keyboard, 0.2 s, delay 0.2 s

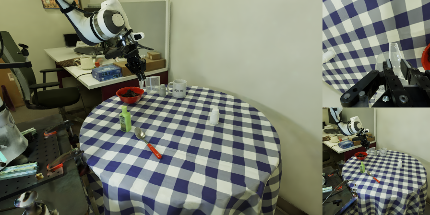R -97 285 833, 33 94 -2, -74 27 62, 23. Camera 468, 0 47 88, 100 0 0

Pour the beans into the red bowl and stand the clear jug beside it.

> f23 s3 i6 e3 x23
